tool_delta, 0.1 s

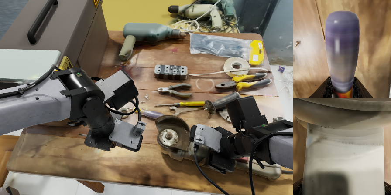R 130 606 194, -47 87 15, 29 0 96, 65. L -130 540 214, 3 100 1, -27 2 -96, 24. Camera 636, -5 84 55, 100 6 0

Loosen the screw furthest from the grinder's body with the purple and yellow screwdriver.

R500500500500500500486 L514511457497517497476
